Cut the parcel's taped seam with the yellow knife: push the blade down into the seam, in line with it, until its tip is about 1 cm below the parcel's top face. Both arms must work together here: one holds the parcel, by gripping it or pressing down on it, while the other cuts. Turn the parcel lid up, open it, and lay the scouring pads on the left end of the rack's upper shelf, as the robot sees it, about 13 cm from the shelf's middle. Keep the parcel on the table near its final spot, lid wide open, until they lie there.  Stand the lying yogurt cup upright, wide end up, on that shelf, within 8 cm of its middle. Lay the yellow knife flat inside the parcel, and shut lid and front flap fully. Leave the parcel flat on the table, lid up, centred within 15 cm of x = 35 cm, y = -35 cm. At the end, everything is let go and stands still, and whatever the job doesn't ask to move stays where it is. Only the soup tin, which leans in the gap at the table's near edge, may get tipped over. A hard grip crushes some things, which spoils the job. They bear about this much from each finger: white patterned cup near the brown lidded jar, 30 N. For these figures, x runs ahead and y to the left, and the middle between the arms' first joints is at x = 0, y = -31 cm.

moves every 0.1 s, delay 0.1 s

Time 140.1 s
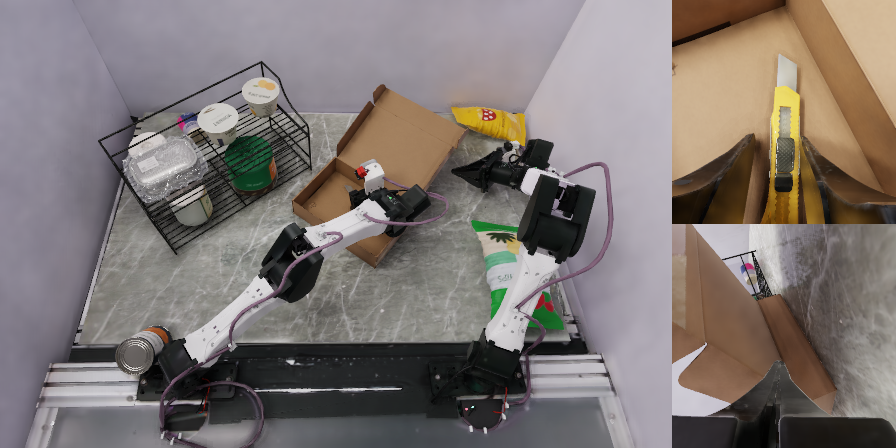C559 R578719428426533558519594471000 L515733410458549576588502547038

hold
hold
hold
hold
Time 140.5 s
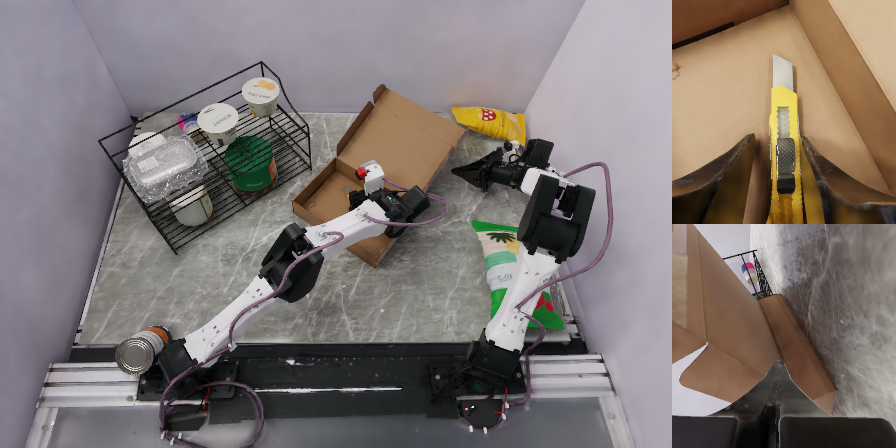C559 R578719428426533558519594471000 L514734410457549576588503547038

hold
hold
hold
L502499501
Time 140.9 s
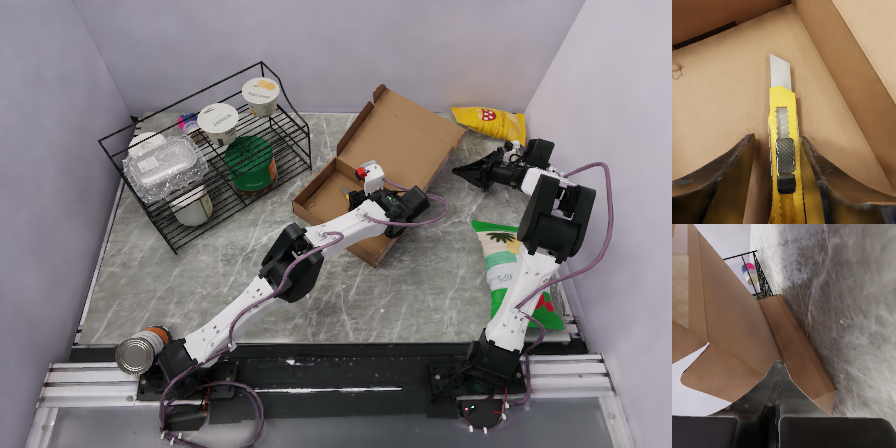C559 R579719428426533558519594471000 L514734410457549576588505547038

R488502511500501500500 L497488497499500501506
R476503522501503500500 L493477494497500504506
R469505525500501500500 L490457490497500504505
R466506524 L490437488498500501500
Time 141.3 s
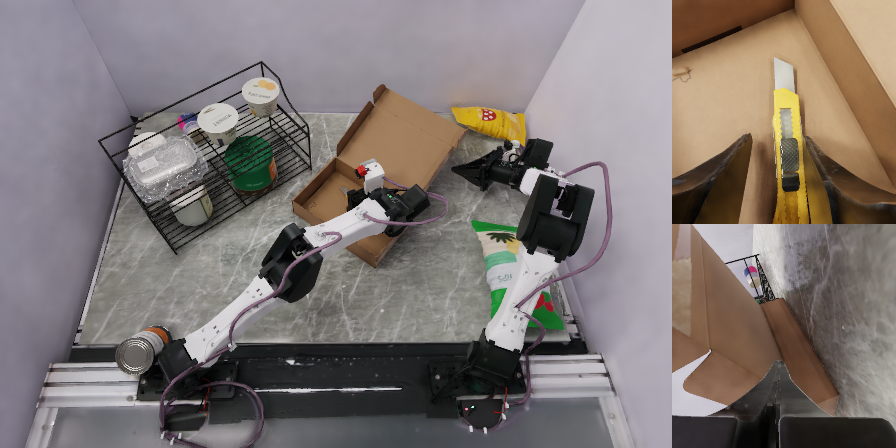C559 R577720430426532559517594471000 L513730409456549575588506547043

R475504517 L498442491500505496500
R489502511 L506449495502509491500
R498500507501502498500 L506456493500515490495
R503500506501503497500 L511457494499520487495
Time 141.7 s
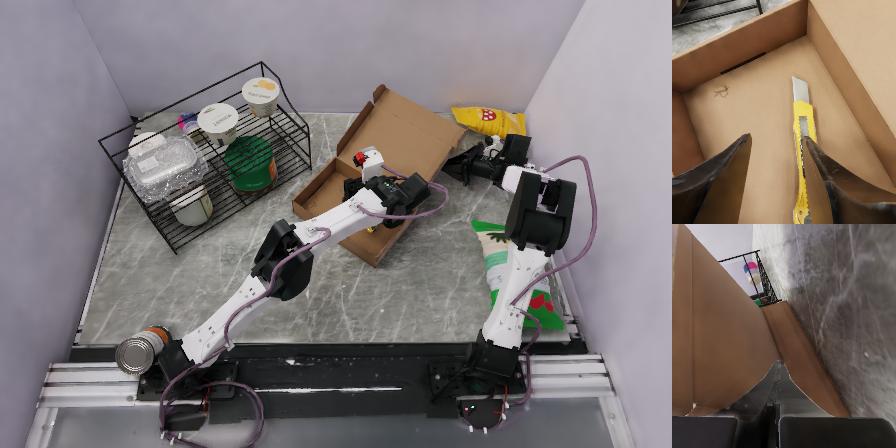C559 R568721434424531557517594471000 L510718407457550575589510544043

R501494502504501494500 L508464487495526487490
R499488497507498491500 L504471483492530489494
R493472490514494485500 L496477475491534491489
R488456483521489480500 L492477470492537491493
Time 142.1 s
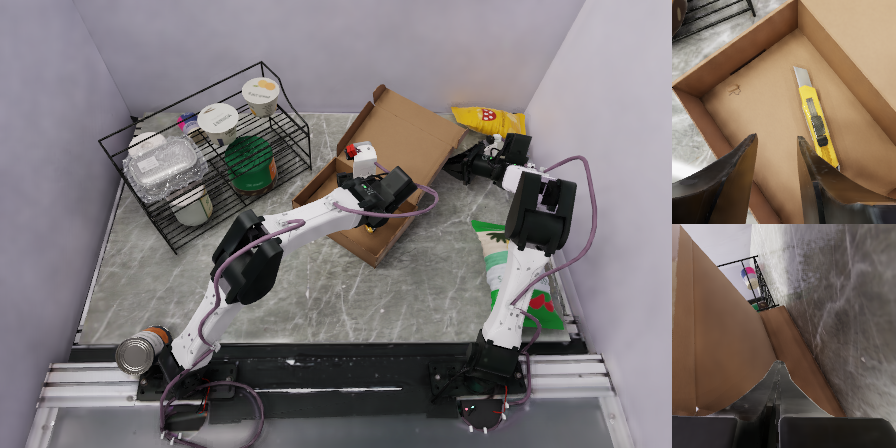C559 R569721434425533558521594473000 L507709400475557578597508524033

R482439478528487476500 L487481460493541493487
R479430473532486475500 L486484453495543493491
R471437466532485475500 L484490445495547494485
R467449461529485475500 L482495440495550495490
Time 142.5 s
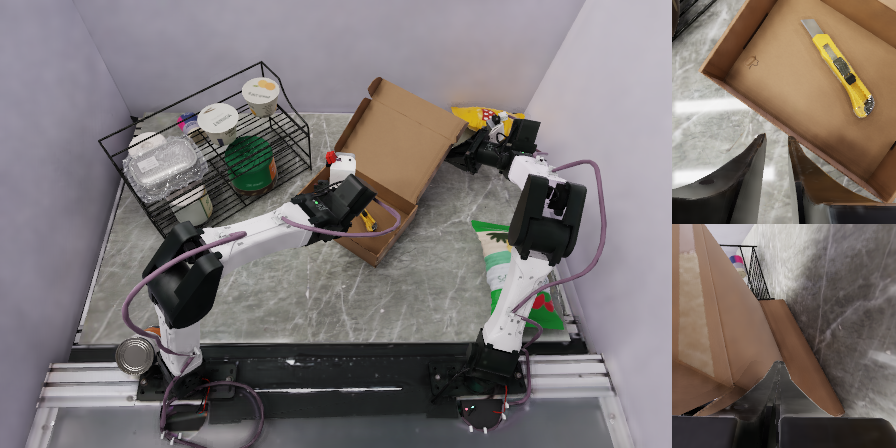C559 R567706431427533560540592499000 L497706386501567575599509491018

R465463457527486475500 L485503447498550493490
R465470454526487476500 L490509455503549492500
R464476452526488477500 L493522468502537492492
R464480452526488477500 L495532477501525494500
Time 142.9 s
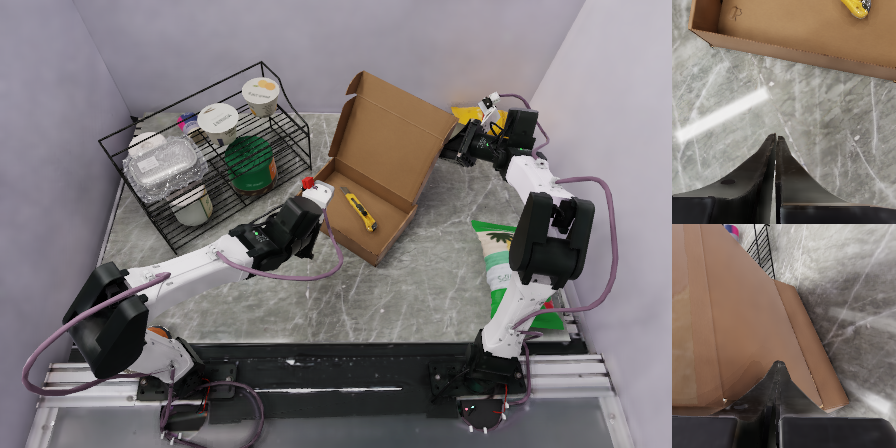C559 R559694422426532559555579526000 L487708371527571566590506457004

R467487453524489479500 L504522488501516494500
R471492455523490480500 L509510495502511493500
R507498466518494481500 L514496500503508492500
R541502477513498482500 L514493502504506491500
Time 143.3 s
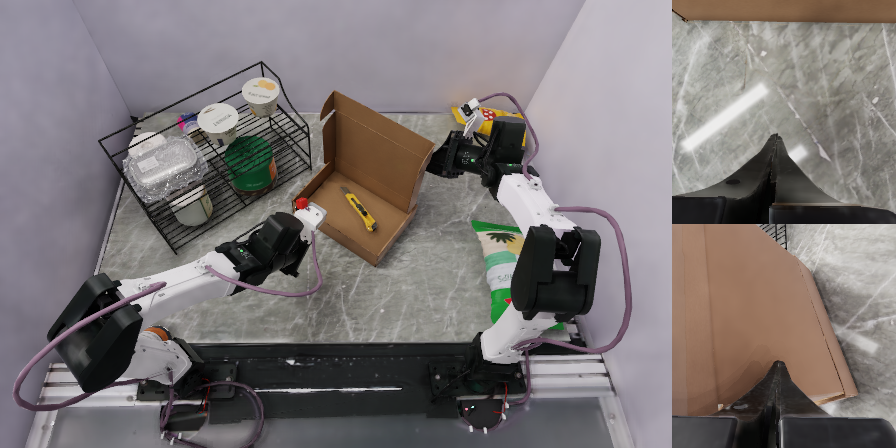C559 R547688407425533557564558551000 L482717365536573559581506442000

R552499491510502486500 L511495500502505492500
R546498496506504490500 L510496499502505493500
R518493495504499494500 L508496499501504494500
R500490495504496497500 L507496499501503495500
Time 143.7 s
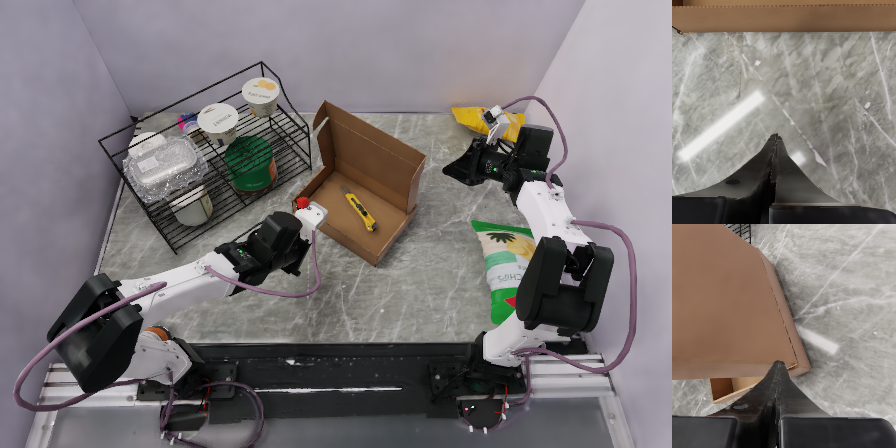C559 R563689406433537564574545551000 L484717365540571558580504440000

R495492493503496498500 L505496501501501496500
R494496492501496499500 L503498500
R493496492501496499500
R493496492501496500500
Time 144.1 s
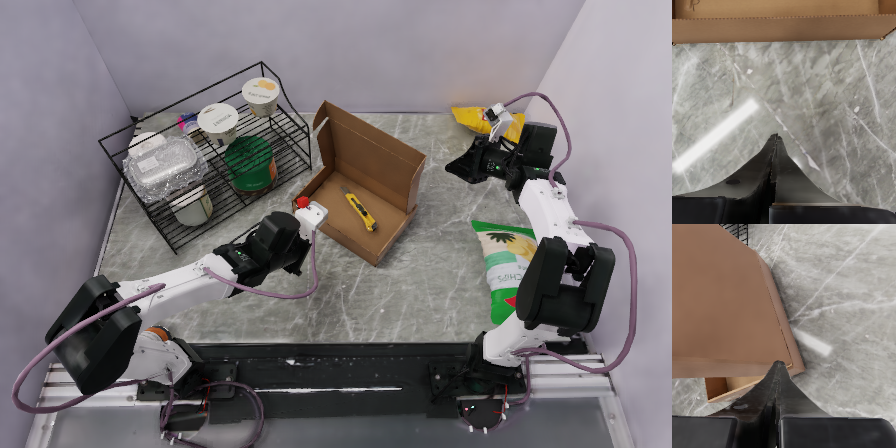C559 R564688406433537565574542552000 L486715365545568558578502438000

R495495493501497500500
R496494495
R496495496
R497496498
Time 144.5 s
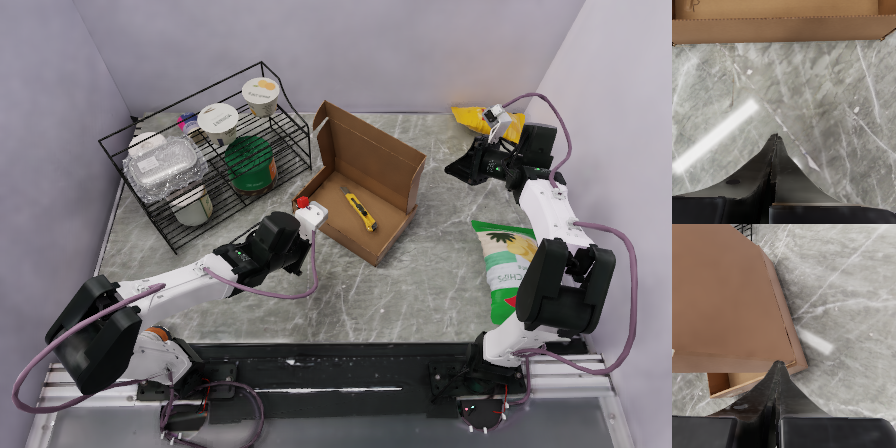C559 R563687405432537563573542554000 L486715365545568558578502438000

R498499499
hold
R501502500
R501502500
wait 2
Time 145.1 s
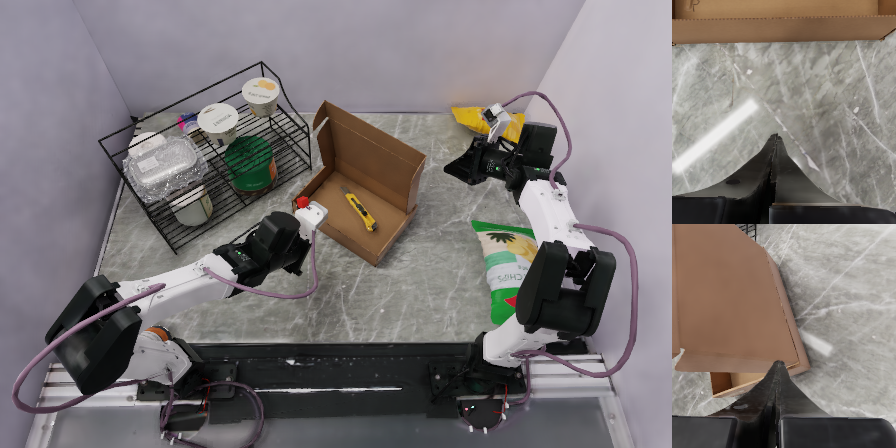C559 R562686404431536563572542555000 L486715365545568558579501438000

hold
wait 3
R489500505498500503500
R477499509496500506500
R459500513494499511500
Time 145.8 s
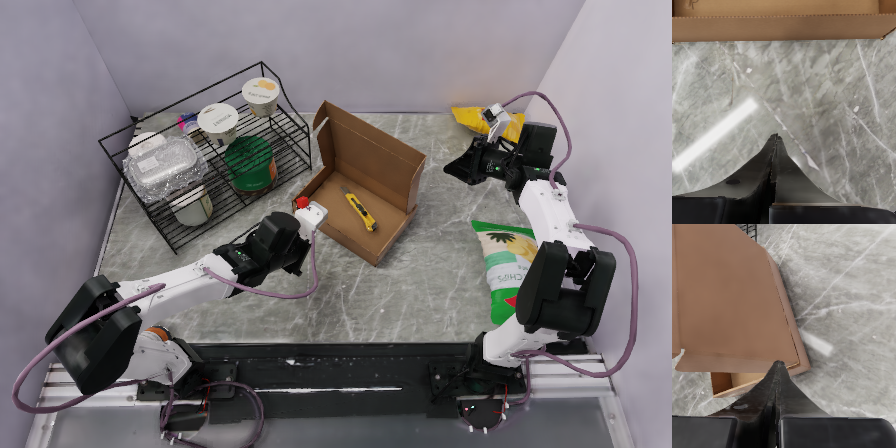C559 R561686404431536562572543555000 L486716365544568558579501438000

R447501518492498514500
R454508507496500507500
R465514493500502499500
R474516479507502491500
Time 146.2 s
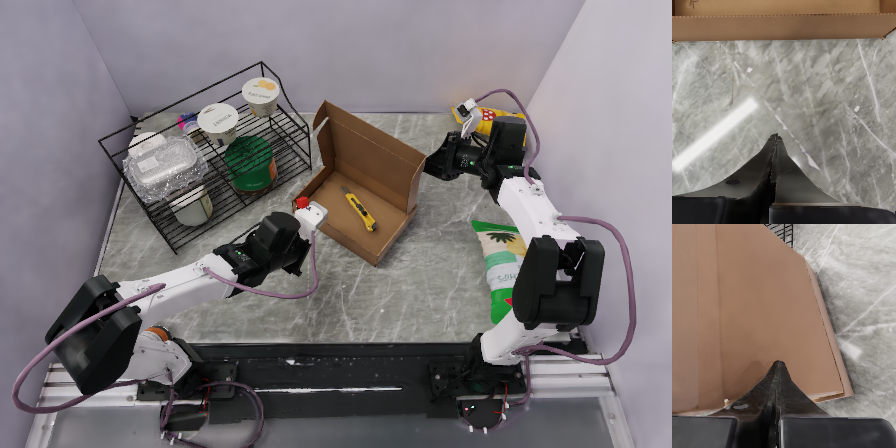C559 R545686405424533555564552557000 L486716365544568558579501438000

R478513472512501487500
R477508473516499486500
R478511476518498485500
R480520479518498485500
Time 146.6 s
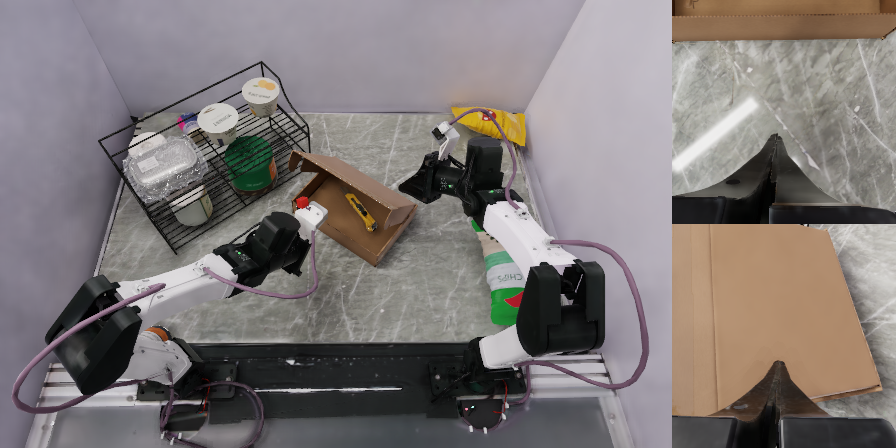C559 R535691393424536554565542563000 L486716365544568558579501438000

R481527481517498485500
R484531485517499486500
R486530489518499487500
R490529494517499489500
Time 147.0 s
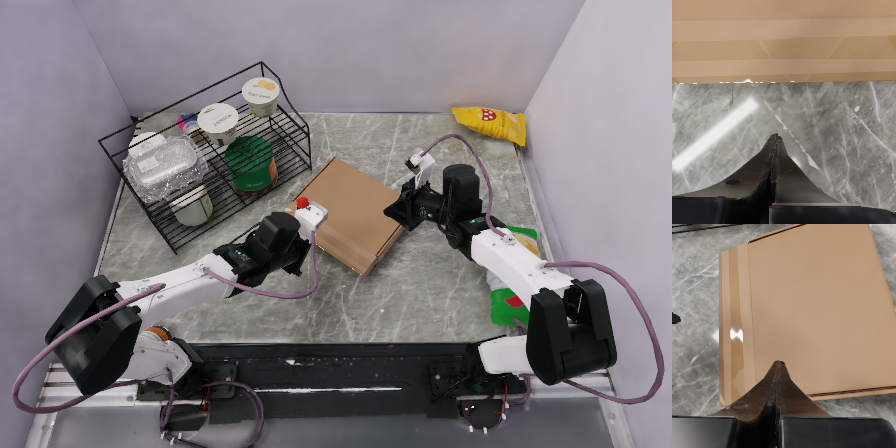C559 R527700382425540553565526572000 L486716365544568558579501438000

R492527497516499490500
R495523501514500492500
R496521502512500493500
R498521504510500494500
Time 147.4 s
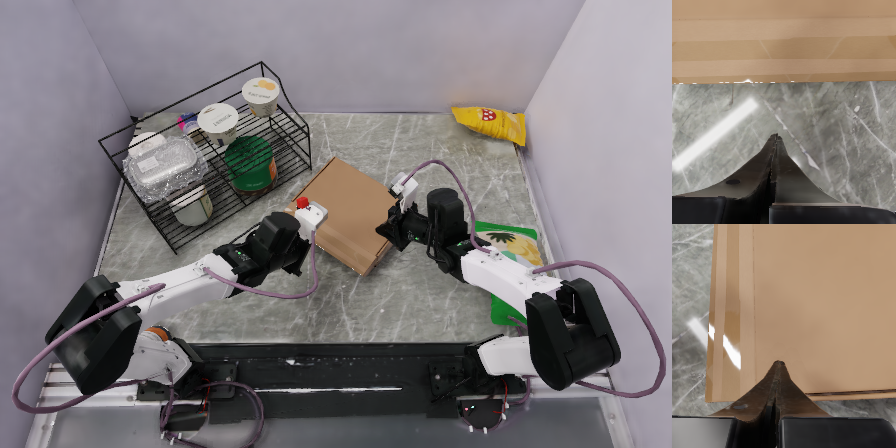C559 R524710377426541553563513577000 L486716365544568558579501438000

R498523505508500494500
R500523504506500494500
R500521504505501495500
R501519503503501496500
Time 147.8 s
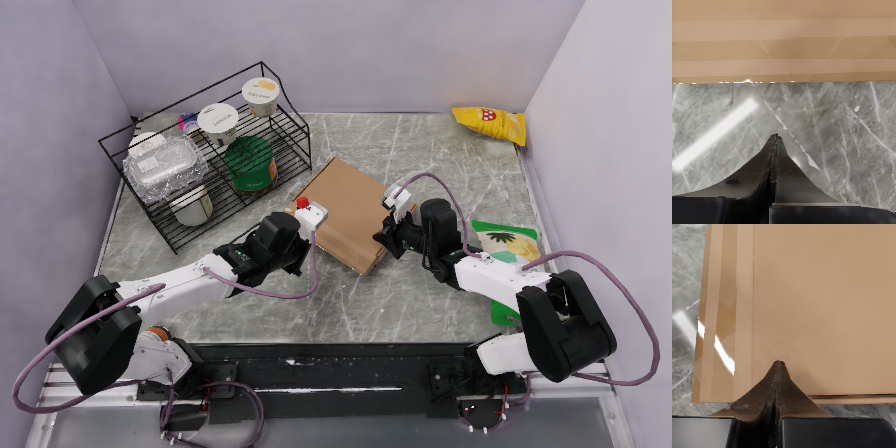C559 R523716376427542553561506579000 L486716365544568558579501438000

R501520502502501496500
R502516503501501497500
R502512503502502498500
R502507504502502498500
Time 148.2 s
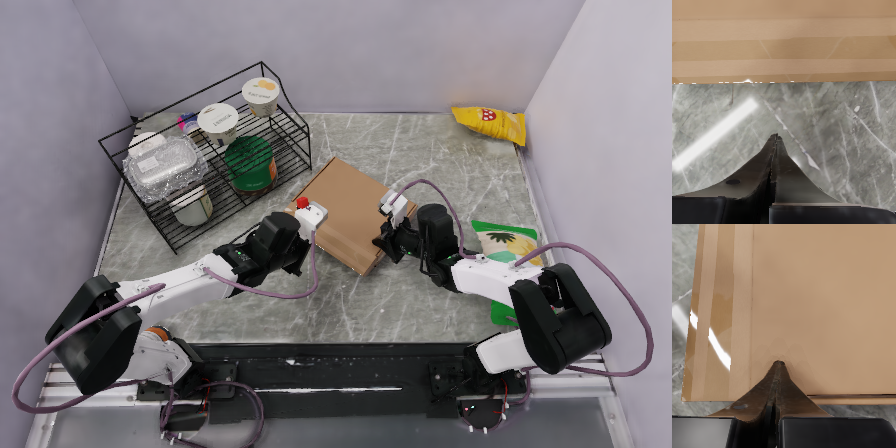C559 R523720375427544553560505580000 L486716365544568558579501438000

R502506504502502499500
R502506504
R502506504
R502506503
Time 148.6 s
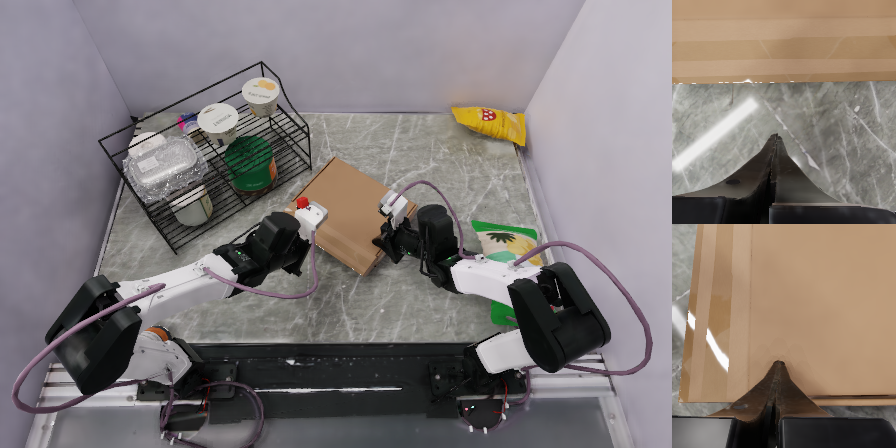C559 R523720375427543553560504580000 L486716365544568558579501438000

R502506502
R502505500
R502505499
R502505498
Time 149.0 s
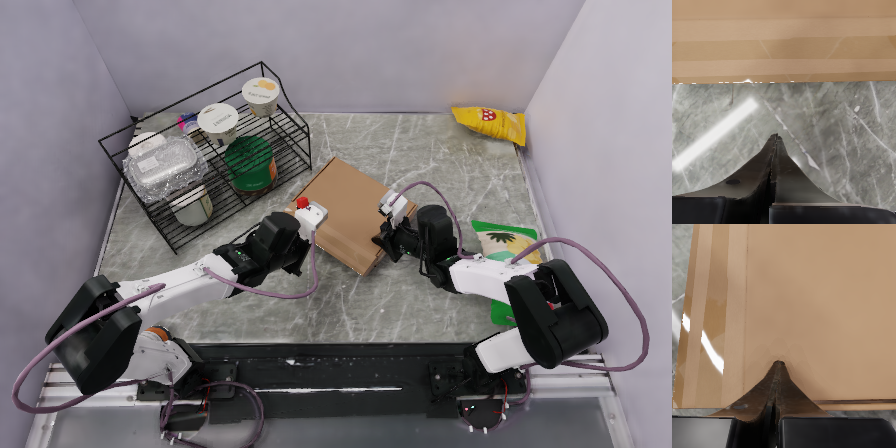C559 R523720377427542555561502579000 L486716365544568558579501438000

R502505498
R502505498
R502505498
R502505498
R502505498
R502505498
R502505498 L503500508
R502505498 L507501516500501501500
R501505498 L515502531499501502500
R502505498 L522501546
R501505498 L525499550
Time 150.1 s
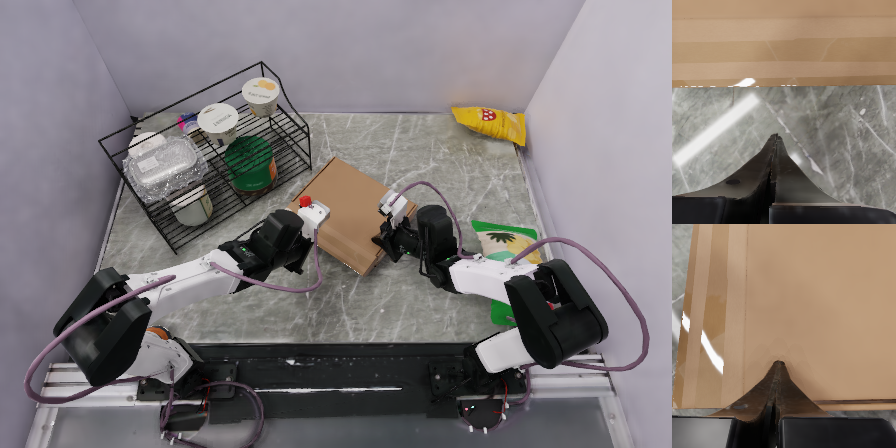C559 R523720377427542555561502579000 L487718368542571557579502439000

R501504498 L525500545503501498500
R502504498 L520505531505502496500
R501504498 L518508523506502494500
R501504498 L515509520507502493500
